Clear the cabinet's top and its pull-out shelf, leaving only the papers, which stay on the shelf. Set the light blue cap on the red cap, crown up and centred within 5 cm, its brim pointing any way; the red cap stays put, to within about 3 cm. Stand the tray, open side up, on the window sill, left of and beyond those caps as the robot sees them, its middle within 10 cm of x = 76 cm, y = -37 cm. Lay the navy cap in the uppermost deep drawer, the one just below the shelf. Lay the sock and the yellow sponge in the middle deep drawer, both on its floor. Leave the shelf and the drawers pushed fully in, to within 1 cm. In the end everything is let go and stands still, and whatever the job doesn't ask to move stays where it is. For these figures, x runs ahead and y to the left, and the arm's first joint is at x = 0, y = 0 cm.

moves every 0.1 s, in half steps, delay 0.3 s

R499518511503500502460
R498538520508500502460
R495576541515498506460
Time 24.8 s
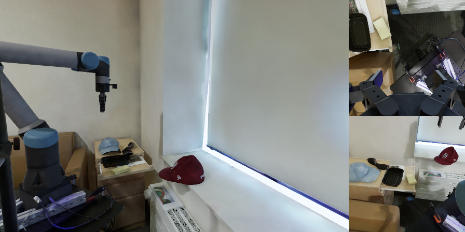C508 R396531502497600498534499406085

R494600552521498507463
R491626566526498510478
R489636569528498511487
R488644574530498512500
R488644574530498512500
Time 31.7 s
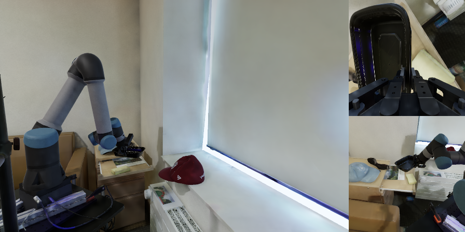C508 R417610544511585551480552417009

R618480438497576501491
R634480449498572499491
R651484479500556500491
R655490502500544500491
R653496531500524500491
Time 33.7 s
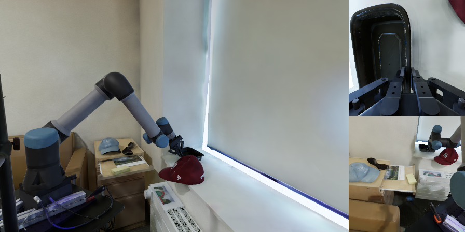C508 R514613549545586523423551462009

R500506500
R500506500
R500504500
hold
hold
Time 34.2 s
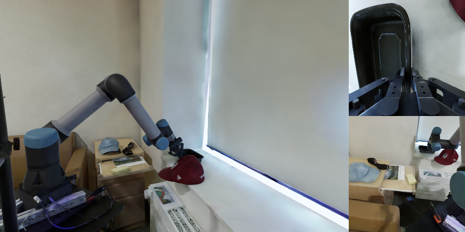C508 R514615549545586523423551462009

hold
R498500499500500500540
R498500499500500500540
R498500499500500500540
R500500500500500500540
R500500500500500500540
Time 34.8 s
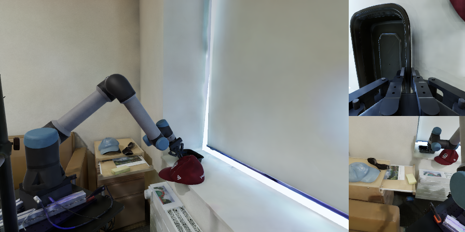C508 R514615549545586523423551462020

R500500500500500500540
R500500500500500500527
R500500500500500500515
hold
hold
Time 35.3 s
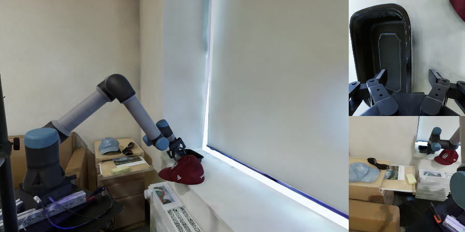C508 R514615549545586523423551462083

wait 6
R489482496
R480462491
R464432482
R454416479500498500500
R432426473500482500500
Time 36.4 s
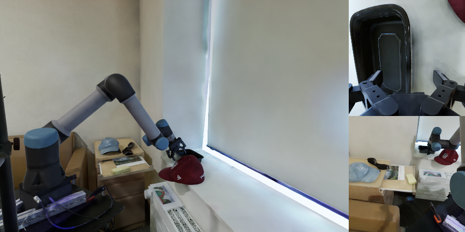C508 R512613548545586523423551462085

R420446471500466500500
R400490469498440499500
R391514469498426499500
R379538466500412500500
R375538464500410500500
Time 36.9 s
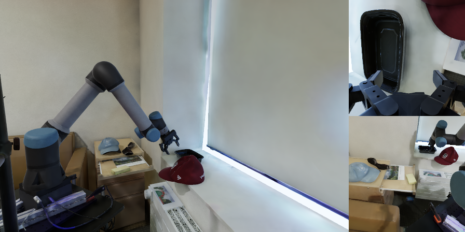C508 R499601543541586529429550451085

R374540464501408498500
R371540464501408498500
R372544463500408500500
R372546463500410500500
R382562468500422500500
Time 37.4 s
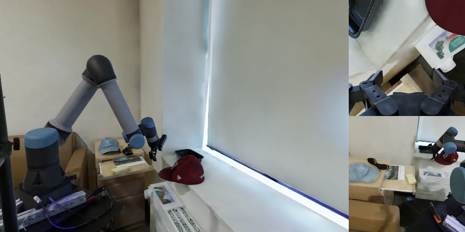C508 R468610534510586549483550415085

R393576474501432498500
R417594485500454500500
R433602492500470500500
R453606501500488500500
R461604504
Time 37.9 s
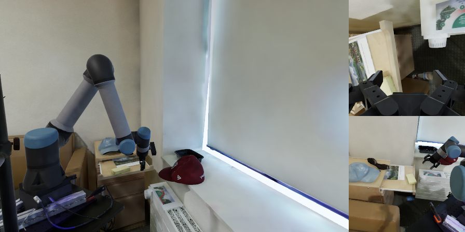C508 R443626527481586546534550420085

R466598511
R465594517
R468562532
R469534542
R472508551
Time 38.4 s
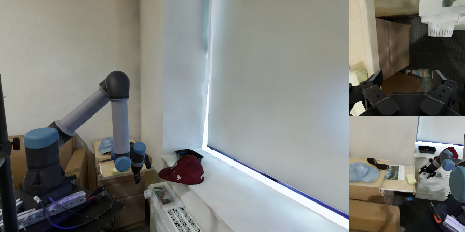C508 R434649528478586545538550422085

R473504552
R470500561
R464500572
R459500580
R459500580
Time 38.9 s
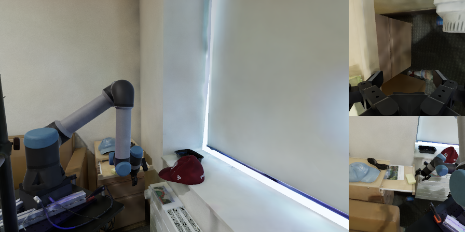C508 R428653538478586545538550422084

R459500580
R460500579
R460500579
R461500577
R468500560
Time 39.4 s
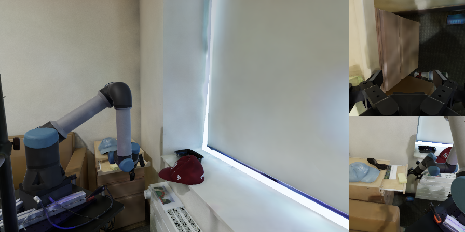C508 R419653556478586545537550422084

R476500546
R487500523
R493500512
R496502503
hold
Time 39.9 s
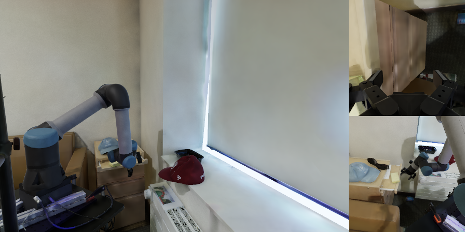C508 R414653568478586545538550422084

hold
hold
R504508481499500502500
R511518465498500503500
R489540459499498518500
R463556468500494532500
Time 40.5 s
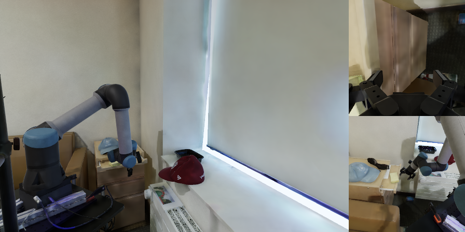C508 R413653568478586545538550422084

R426580477505494553500
R411592480508496564500
R399594496526502565500
R401584509540506559500
R420558528556510543500
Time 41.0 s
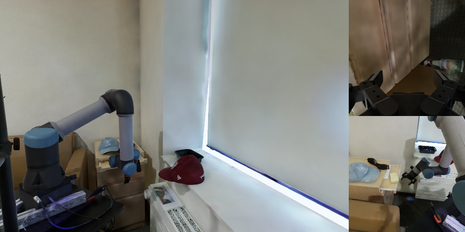C508 R405665562457578545527559424084

R437538538561510530500
R456518546566510517500
R460512546567506512500
R463506546568502510500
R463506546565498511500
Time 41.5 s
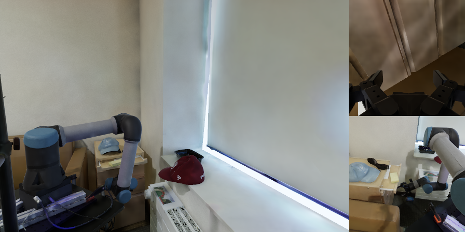C508 R385680567437532570496590456084

R465506542560496511500
R467506539556494511500
R475504527541494509500
R483502518530494508500
R492500507513496505500
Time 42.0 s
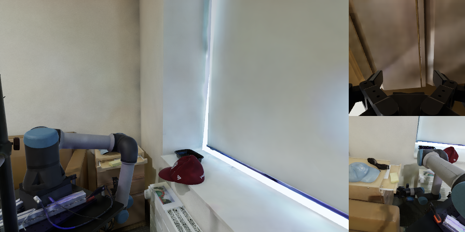C508 R377682578435489575488599504084

R496500503506498501500
hold
hold
hold
hold
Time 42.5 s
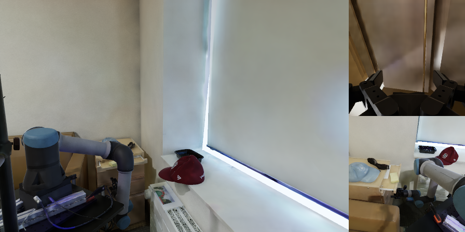C508 R375682580434478571484597516084

R496498511
R491498525
R486496533
R489496533
R490494526
R493494521
R495494518
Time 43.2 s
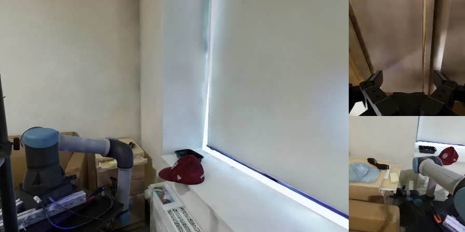C508 R372682584434478571485598516084

R496494516
R498494512
R499496506
R501496503
R502496501
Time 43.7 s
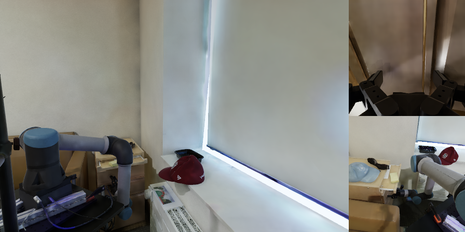C508 R371682588434478571485598516084

R501496503
hold
hold
hold
hold
hold
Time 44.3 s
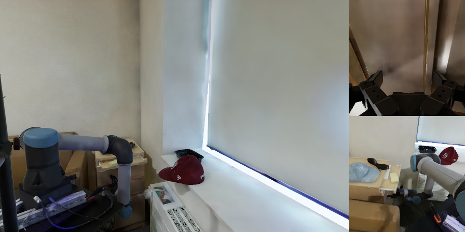C508 R371681588433478571485597516084

R502498501
R500496500
R500496500
R501496498
R500494500
R501492498
R500496500
R498492499
R500500500
R500500500
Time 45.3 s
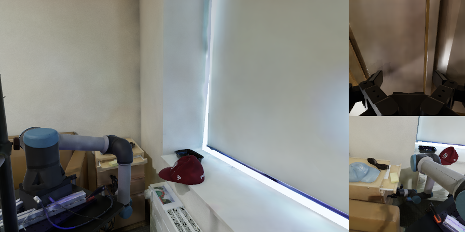C508 R371681588433478571485598516085

R503512502
R502508501
R500508500
hold
hold
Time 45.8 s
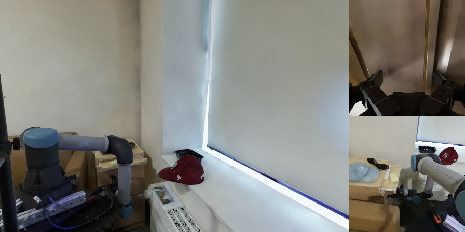C508 R372682589433478571485597517085

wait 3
R498500499
hold
R500498500
R500496500
R500494500
R500494500
R503492499
R504492497
R510492487
R516494479
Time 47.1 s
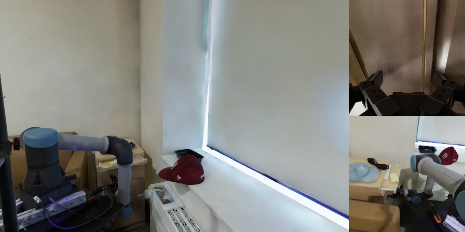C508 R371682588434478571485597516085

R515496481
R513496480
R515496477
R518496471
R516496475
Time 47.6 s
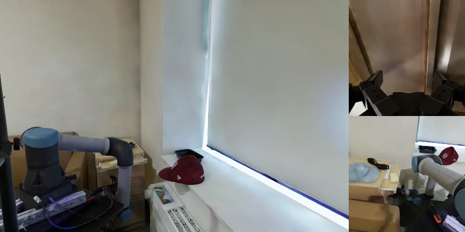C508 R373681585433478571485598516085

R514496478
R513496485
R512496486
R512496486
R513494485
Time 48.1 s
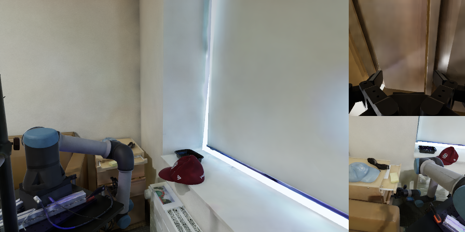C508 R375681579433478571485598516085

R513494485
R512494486
R511496488
R510496490
R510494490
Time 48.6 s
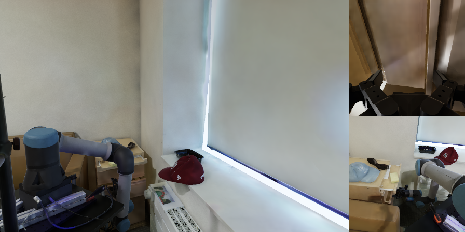C508 R377681576433478571485598515085

R509494491
R509494491
R508494493
R508494493
R508494493
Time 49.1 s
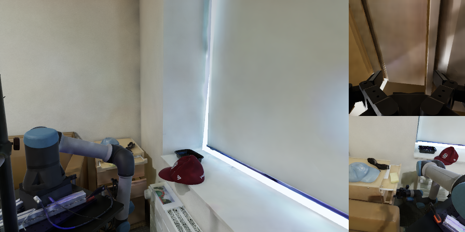C508 R378681574433478571485598515085

R508494493
R508494493
R508494493
R508494493
R508494493
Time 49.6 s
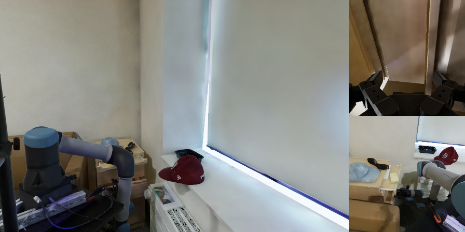C508 R379681573433478571485598515085

R507494495
R508494493
R508494493
R508494493
R506494497
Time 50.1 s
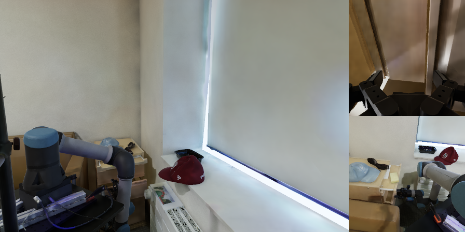C508 R379681572433478571485598515085

R506494497
R505494498
R505494498
R500500500
hold
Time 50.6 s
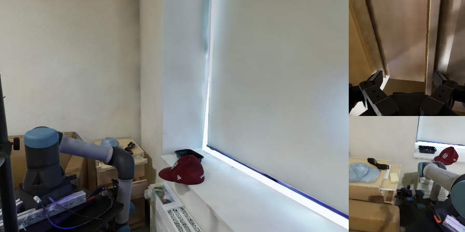C508 R379681571433478571485598516085

R500502500
hold
hold
hold
hold
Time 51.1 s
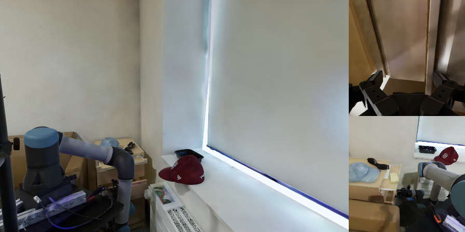C508 R379681571433478571485597516085

hold
R497504496
R497508494497500501500
R499508486
R504506481
R507502479497504498500
R507502479495506497500
R506502490487510490500
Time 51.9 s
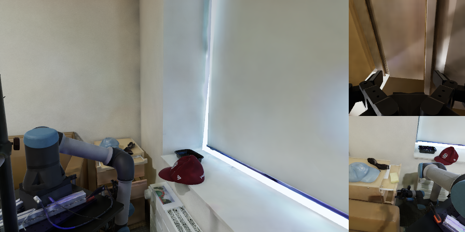C508 R379682569433478571484598516085

R505500503478514486500
R505498512472516480500
R507498513471514479500
R507498513470510476500
R504496514468506475500
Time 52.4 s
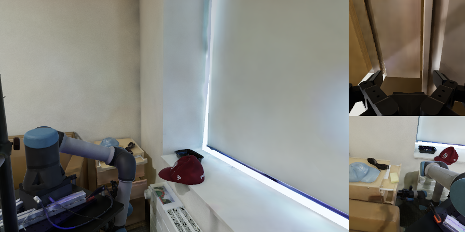C508 R380682568438492578493600505085

R502496513467500472500
R504498514466500474500
R502498513466496474500
R502500513466494474500
R505506512465492476500
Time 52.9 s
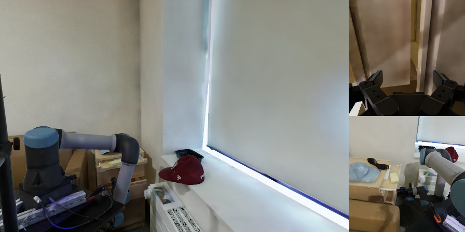C508 R381682570443524579512597480085

R508510511465494476500
R511518513464500478500
R513522514466506479500
R515528513466512479500
R518528513469514478500
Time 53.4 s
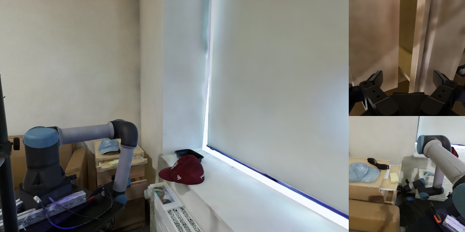C508 R382684572447552567529586457085

R517534514473514478500
R518540517476516477500
R512548516485510485500
R508552514493506492500
R506546501497502498500
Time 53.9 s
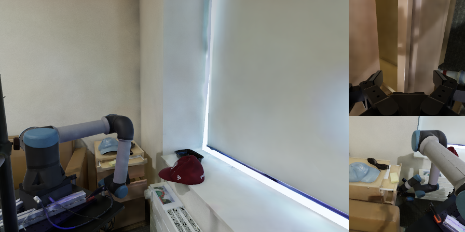C508 R386692575464575556537566435085

R509536491495504497500
R516518472490504494500
R523506460486504492500
R528498449484506491500
R529496448484506491500
